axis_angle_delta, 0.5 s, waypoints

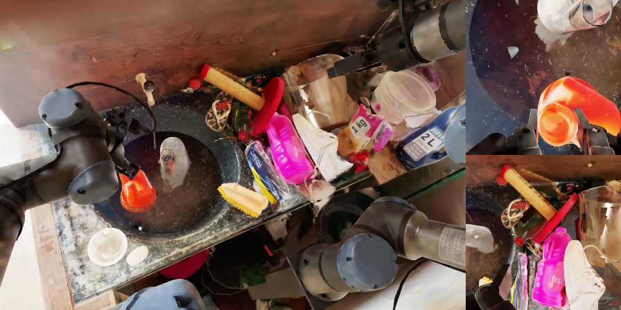R 368 -362 411, 48 1 -88, 1 -100 -1, 88. L 455 120 70, 0 -20 -98, -79 -61 13, 35. Camera 101 120 794, 36 -36 -86, -42 -89 20

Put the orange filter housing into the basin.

left position: -2.8 -7.9 -10.2; rotation: 0.14 0.59 0.80 8.5; gripper: 0.0
